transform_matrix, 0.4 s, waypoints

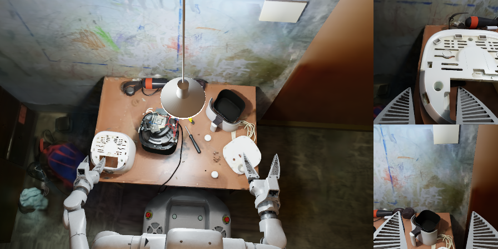R 357 -257 464, 94 3 -35, 2 -100 -3, 119. L 379 498 102, 77 2 -64, 3 -100 1, 76. Camera 67 34 1616, 33 1 -94, 6 -100 2
right matrix: 0.348 0.019 0.937 0.357 -0.022 -0.999 0.029 -0.257 0.937 -0.031 -0.347 0.464; gripper: 0.119
left matrix: 0.643 0.027 0.765 0.379 0.022 -1.000 0.016 0.498 0.765 0.007 -0.644 0.102; gripper: 0.076

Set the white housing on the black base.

left matrix: 0.642 0.029 0.766 0.381 0.022 -1.000 0.019 0.500 0.766 0.005 -0.643 0.103; gripper: 0.009
